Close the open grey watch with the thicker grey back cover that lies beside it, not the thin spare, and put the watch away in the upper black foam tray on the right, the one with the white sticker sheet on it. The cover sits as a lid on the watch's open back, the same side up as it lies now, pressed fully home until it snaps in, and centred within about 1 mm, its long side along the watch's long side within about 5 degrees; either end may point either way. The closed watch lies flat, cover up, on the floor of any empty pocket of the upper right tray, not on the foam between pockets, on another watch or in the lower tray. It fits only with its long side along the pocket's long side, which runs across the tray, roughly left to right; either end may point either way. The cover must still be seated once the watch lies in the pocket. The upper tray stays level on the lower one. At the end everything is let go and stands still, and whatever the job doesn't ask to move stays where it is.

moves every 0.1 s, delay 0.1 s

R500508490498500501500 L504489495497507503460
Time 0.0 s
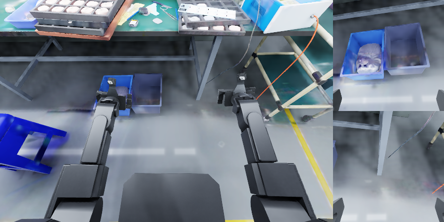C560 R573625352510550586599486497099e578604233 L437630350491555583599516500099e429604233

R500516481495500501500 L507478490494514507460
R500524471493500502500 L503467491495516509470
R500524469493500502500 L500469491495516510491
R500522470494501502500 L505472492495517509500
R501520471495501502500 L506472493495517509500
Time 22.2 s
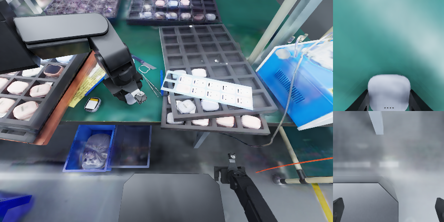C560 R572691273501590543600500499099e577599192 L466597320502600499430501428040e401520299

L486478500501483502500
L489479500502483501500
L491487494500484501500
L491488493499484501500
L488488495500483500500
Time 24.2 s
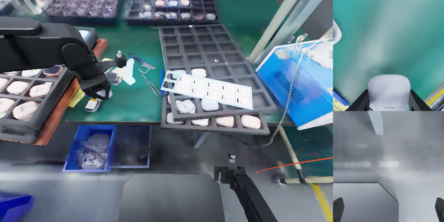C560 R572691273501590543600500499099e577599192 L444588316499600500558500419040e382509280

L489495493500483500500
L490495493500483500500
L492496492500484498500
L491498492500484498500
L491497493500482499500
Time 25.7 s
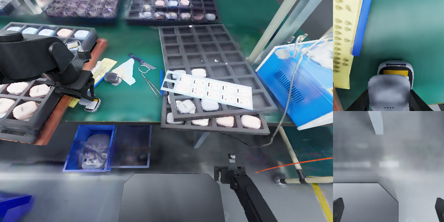C560 R572691273501590543600500499099e577599192 L431590313499600500599502484040e377510273

L505499496
L504500496
L504500496
L504500496
L503500496
L502500497
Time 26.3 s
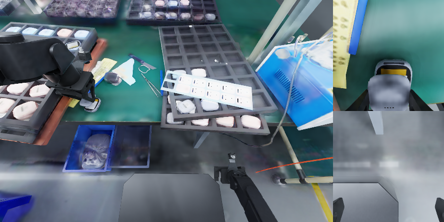C560 R572691273501590543600500499099e577599192 L432590313499600500599501483040e377510273

hold
hold
hold
L501503500
L502505500
L501507500500501500500
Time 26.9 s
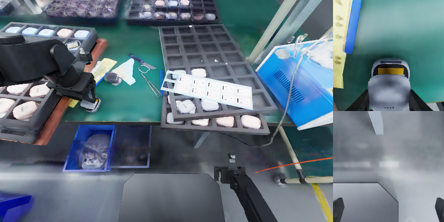C560 R572691273501590543600500499099e577599192 L432591312500600499599500483040e377511273

L502508501
L501505502
L500503502
L499501503
L499501503
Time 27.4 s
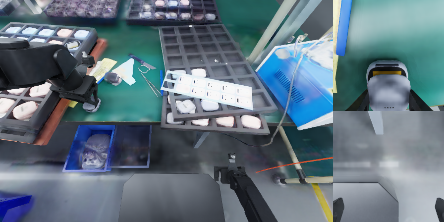C560 R572691273501590543600500499099e577599192 L433592312501600499598499482040e377512274

L499501503
L499501503
L499500502
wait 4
L500501501
L499504500
L499505500
L499506498
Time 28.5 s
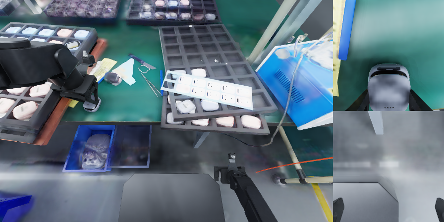C560 R572691273501590543600500499099e577599192 L433593313500600500598500482040e377512274

L500506498
L500506497
L500505497
L500504497
L500502498
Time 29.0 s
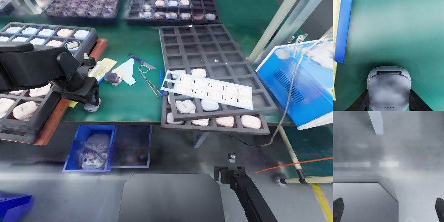C560 R572691273501590543600500499099e577599192 L433594313501600500598500482040e378512274

L500502498
L500502498
L500502498
L500502498
L500501498
L500501498
L500501499
L500501498
L500501498
L500501498
L500495499
L500489500
L504476504
L509463509
L510467513504501499500
L508479512505501499500
